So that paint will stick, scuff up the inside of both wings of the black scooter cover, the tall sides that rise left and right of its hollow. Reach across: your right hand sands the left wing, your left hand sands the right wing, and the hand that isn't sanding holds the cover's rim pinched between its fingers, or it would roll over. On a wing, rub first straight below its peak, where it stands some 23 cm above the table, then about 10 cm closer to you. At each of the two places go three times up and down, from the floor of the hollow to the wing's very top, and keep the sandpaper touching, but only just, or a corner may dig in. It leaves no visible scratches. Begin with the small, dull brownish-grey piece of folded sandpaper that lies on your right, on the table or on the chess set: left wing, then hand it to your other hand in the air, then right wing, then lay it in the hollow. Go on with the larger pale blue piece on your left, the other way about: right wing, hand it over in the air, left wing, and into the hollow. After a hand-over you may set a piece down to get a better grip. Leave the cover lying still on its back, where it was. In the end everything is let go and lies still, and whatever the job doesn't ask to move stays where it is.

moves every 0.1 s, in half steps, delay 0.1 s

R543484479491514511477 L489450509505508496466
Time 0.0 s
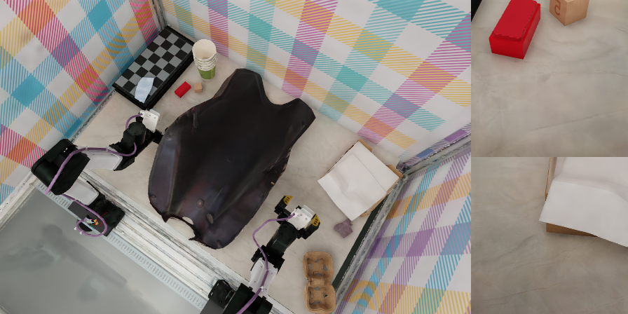C573 R560794296556537574579503439093 L434803381543545578588498453093

R587466457478528521477 L480400520508518491466
R618476442464536538487 L468354527511524488482
R622496436455538549500 L471328527515530487500
R594548431445532565500 L483338514510538494500
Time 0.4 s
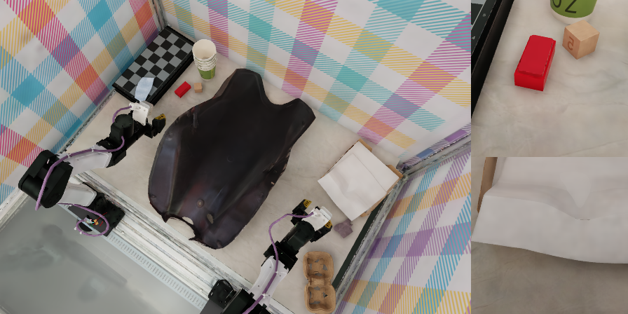C573 R575788291563548561568503427071 L428789386548539579587495450060

R570592428438530579500 L490360501503544500500
R555600422439526583500 L529390488490558503500
R549584422444526579500 L563408478483570504500
R521556438460518558500 L603432460476582502500
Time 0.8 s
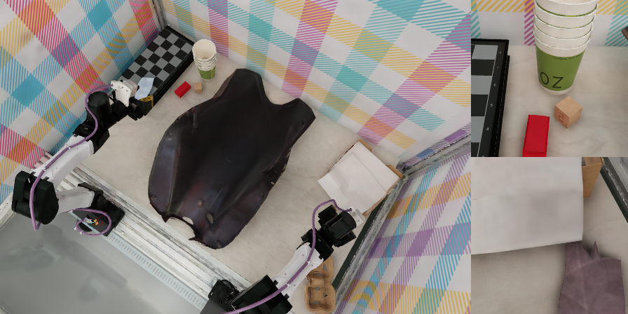C573 R594795283552578534554500416071 L426764391562533571577494436060

R487536456476510539500 L619460449469586503500
R464522470485504526500 L623476438464584501500
R476508484492502515500 L621472432466582497500
R489500493496502508500 L581478441476558497500
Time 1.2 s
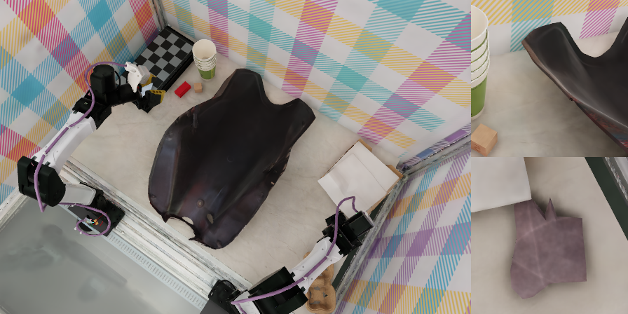C573 R595801277538590521550499413071 L443754389583539540548485414060

R496496498500502506500 L542488454485536497500
R498494501 L513500466489520499500
R500496503 L507498478494514500500
L508494485497510500500
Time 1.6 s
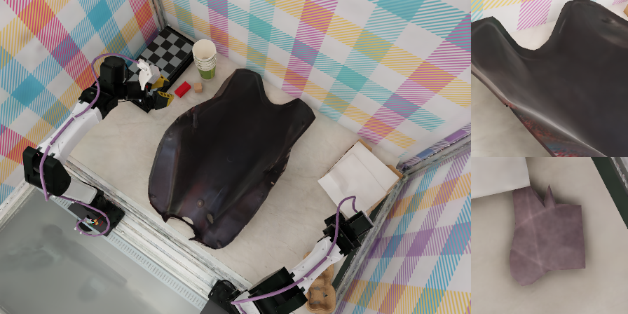C573 R594801276536591519549499413071 L450753383589541521532477408060

L506492492499508498500
L505494496
L503498497
hold
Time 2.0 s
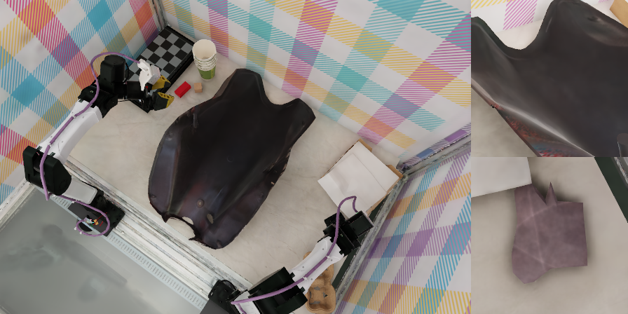C573 R594801276535591519549500413071 L450752382590540517529476407060

hold
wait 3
R512514505494500508495 L501514517478486495500
R523530512487500519495 L500528531453476490500
R531548515482498528500 L501554538428466490500
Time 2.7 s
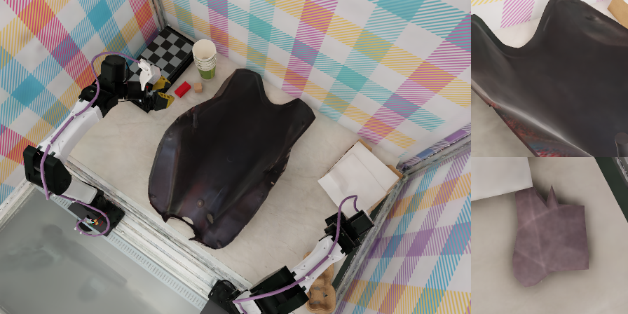C573 R596802278534592519549500413067 L451753383590541517530472409060

R522562507477496535500 L497570539416460490500
R509564498477496538500 L495566538413458487500
R501562489477496538500 L494562539413456487500
R493554482480496532500 L493550545416456485500
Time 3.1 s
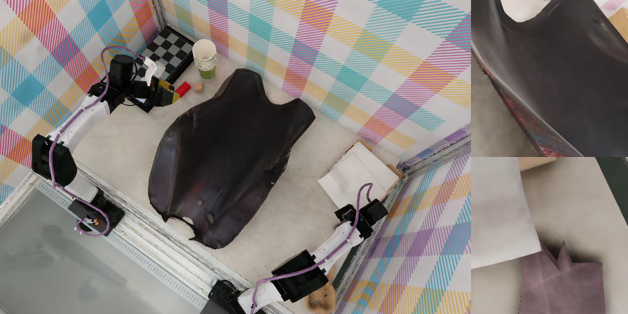C573 R604811284521597511549500413066 L452763388589544515542436436060

R486550480482494528500 L495544549418456483500
R481550477485494523500 L498544547418456483500
R482552479489494518500 L502542546418456483500
R484550482492496512500 L513540534416458485500
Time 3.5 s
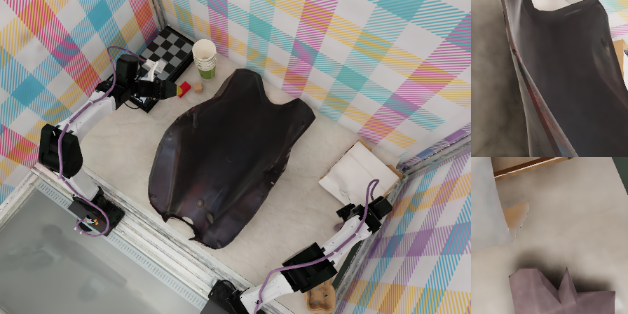C573 R605817284512599506549500413066 L453772392588546513548417471060

R491544484494496508500 L522538523416462485500
R494530487497498505500 L533538496413464487500
R498520488498500504500 L540540474409466488500
R497516487 L558524448433484492500
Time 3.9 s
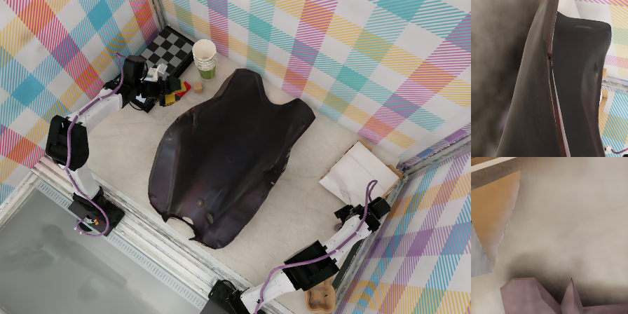C573 R604821283509599505549500413066 L457780393588547509545413522060

R497516487 L568520432456500495500
R497516487 L562512434477510498500
R495516488 L553506442492514499500
R497516490 L528508468494508500500
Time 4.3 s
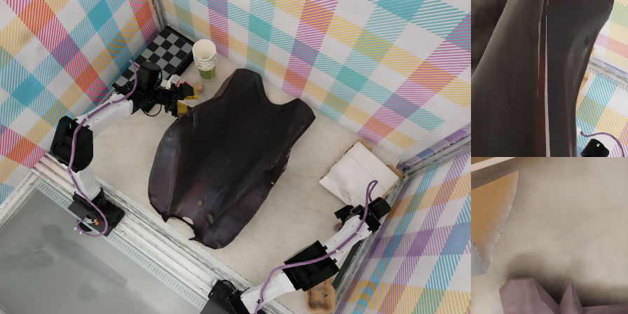C573 R604821283509599505549500413066 L467779384589546499544416532060

R497516490 L509508489
R495516491 L498508501
R495512494 L497508505
R496506498 L497508505
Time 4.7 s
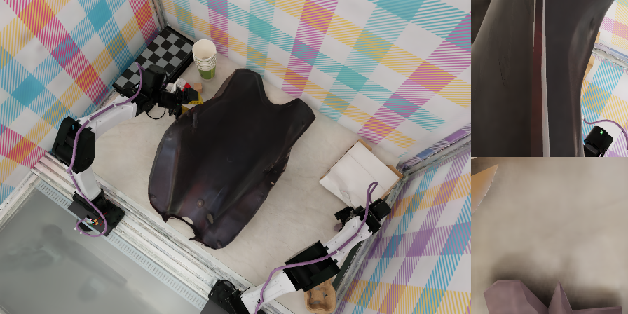C573 R604822282508600505548500412066 L470780380589546495545416531060

R496506498 L497508505
R496506498 L497506503
R496506498 L498504501
R497506500
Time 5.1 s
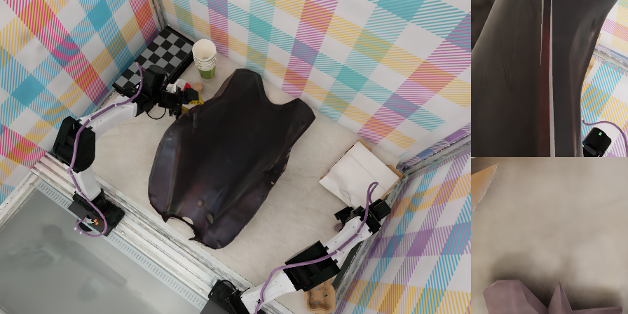C573 R604822282508600505548500412066 L470780380589546495545417533060

R497506497
R496506498 L499504498
R496506498 L497506497
R497506497 L497504497
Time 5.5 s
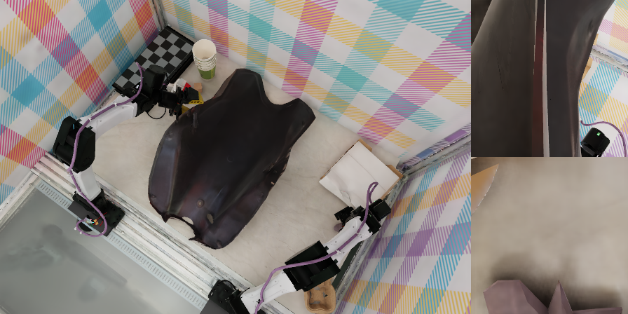C573 R604822282508600505549500413066 L470780381589545495544417533060

R497506497 L497504497
R496506498
R496506498
R496506498
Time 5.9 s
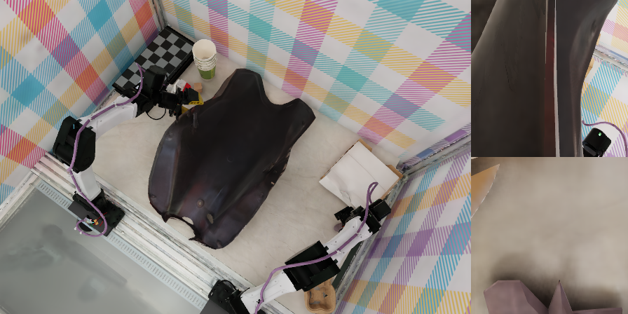C573 R604822282508600505549500413066 L470781380589546495545417533060

R496506498
R497504497498500501460 L500498500500500500460
R497502497498500501460 L500498500500500500460
R496504498497500503460 L500498500500500500460
R496502498497500503460 L500498500500500500479
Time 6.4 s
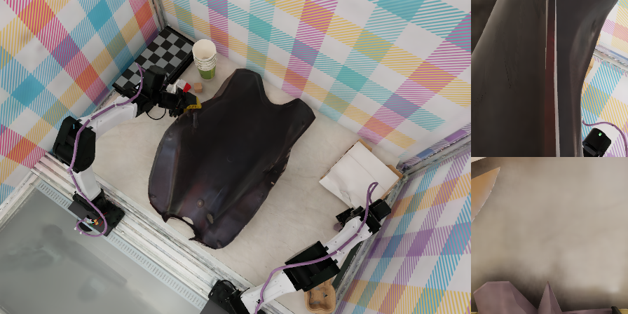C573 R604822282508600505549500413049 L470781380589546495545417533009

R496502498497500503460 L500498500500500500491
R496502498 L500500500501500502491
R497502497 L500500500501500502491
hold
R508458501499504493490
R517414501503508485490
R503386500505514478490
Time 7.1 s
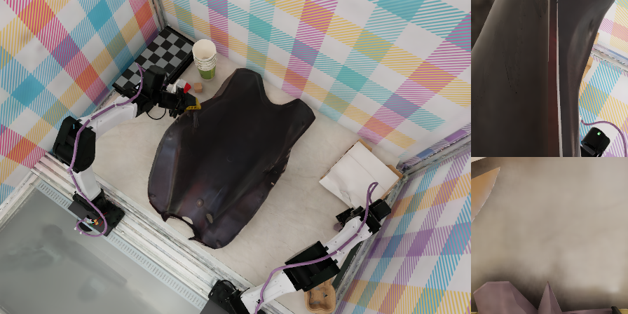C573 R604822282508600505549500413049 L470780380589545495544417533009

R489362496507522471490
R449340486507528468490
R418334483507530465490
R394350483510528465490
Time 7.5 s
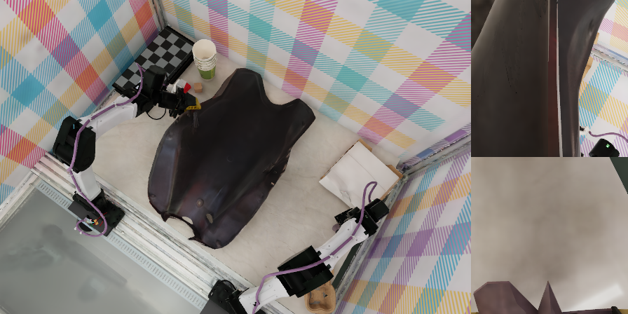C573 R598811279514599503543497410049 L470780380589545495544417533009

R385370479511528464490
R384388475516528463490
R390394475520526459490
R391392477531524456490
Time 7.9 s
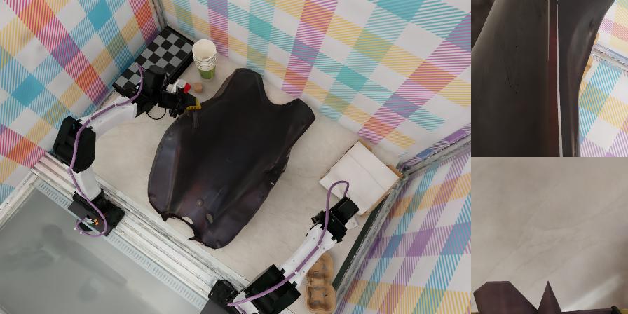C573 R575796275524597502537493407049 L470780380589545495544417533009

R393392478539520454490
R393392478552516453490
R393394478561512454490
R392398481573506459490
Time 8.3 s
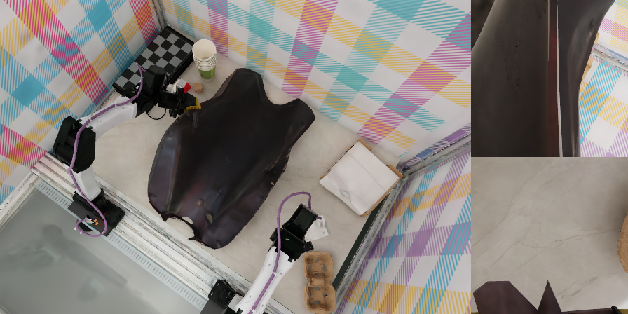C573 R553785271539591515536500407049 L470780380589545495544417533009

R392400484582500464490
R392406497587492479490
R390412512586484490490
R387422543569478504490
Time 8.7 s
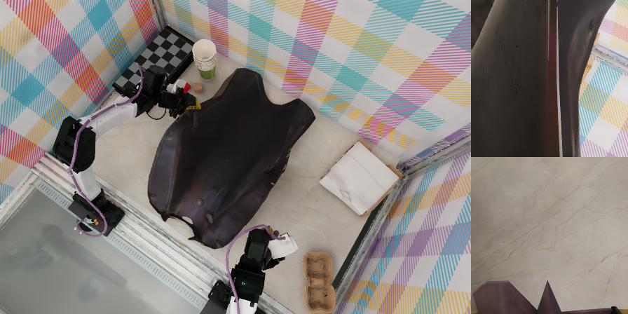C573 R530774268546574549549525417049 L470780380589546495545417533009

R383428566554476512490
R387440586537484516490
R390440596531494518490
R400438614527508516490
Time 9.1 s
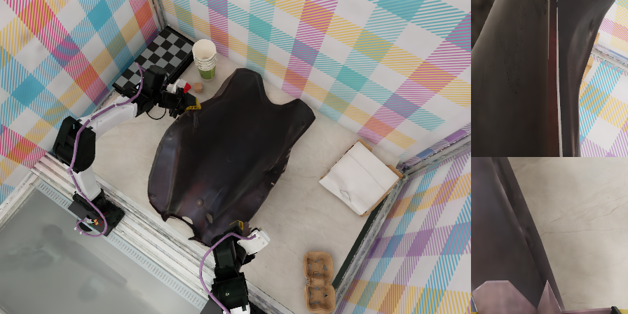C573 R505773278528570566567535434049 L470780380589546495545417533009

R406440624529518515490
R429450639529532512490
R447462647529542512490
R476468654534554513490
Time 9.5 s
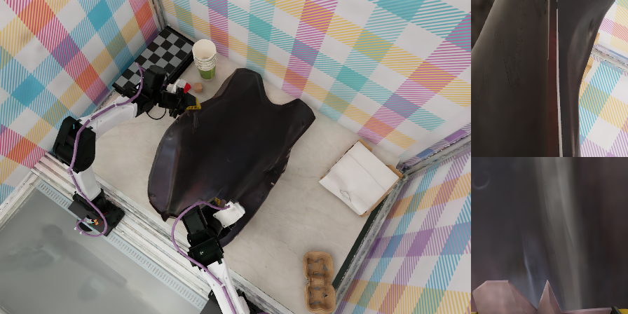C573 R492776295530573561565531430049 L470780380589546495545417533009

R491474660540558513490
R503486655543560511490
R510496651546560508490
R511518627544554505490
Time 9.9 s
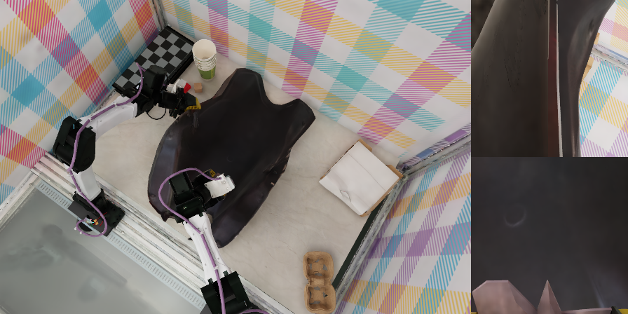C573 R487784318543572555547534419049 L470780380589546495545417533009

R510536604539548503490
R515546561533534501490
R517546533530524501490
R516532515524514501490
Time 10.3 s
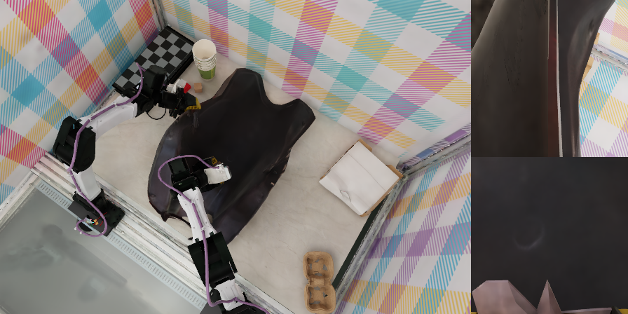C573 R487801331553568550533538413049 L470780380589546495545417533009

R512530511518508500490
R509508513516508500490
R507488515517508501490
R507480515516508500490
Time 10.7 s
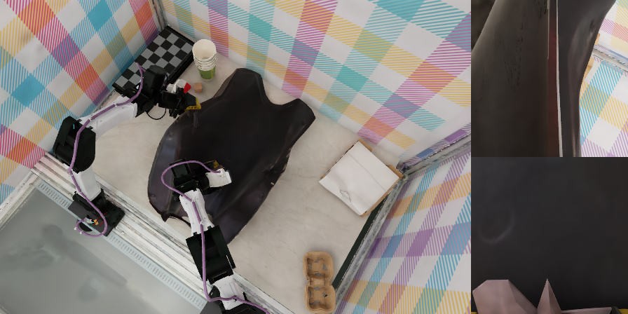C573 R487808330554568550532538413049 L470780380589546495545417533009

R507480515516506500490
R507480515516506500490
R507480515516506500490
R509480513516506500490
R508482506510506499490
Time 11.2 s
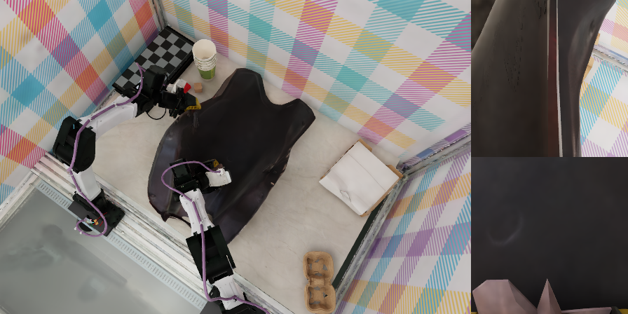C573 R487807331553567552531542414049 L470780380589546495545417533009

R508486501506504498490
R504488499
R503490497
R502492499
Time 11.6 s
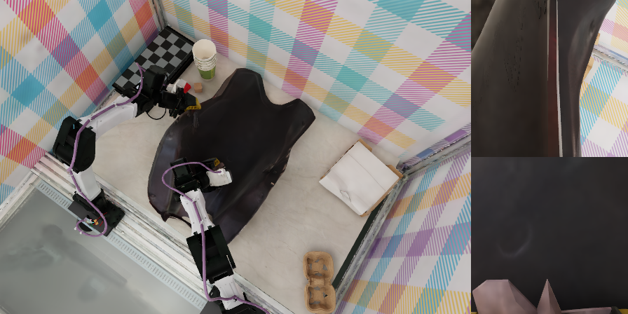C573 R488806332555565553530544415049 L470780380589546495545417533009

R500492497
R500494497
R500494497
R499494498
R499492498
R499492498
R499494498
R500494500
R499494498
hold
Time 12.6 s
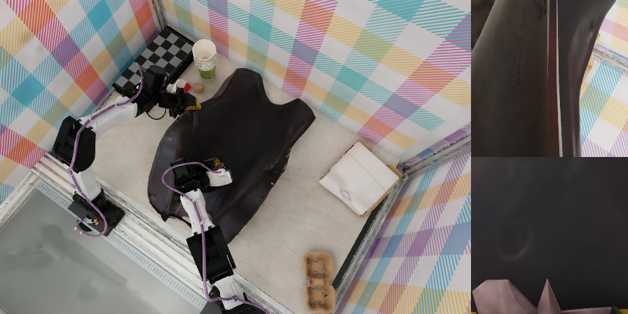C573 R488806332555564553530544415049 L470780380589546495545417533009

hold
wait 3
R481504511508494504490
R464508523518490506490
R441476545529486509490
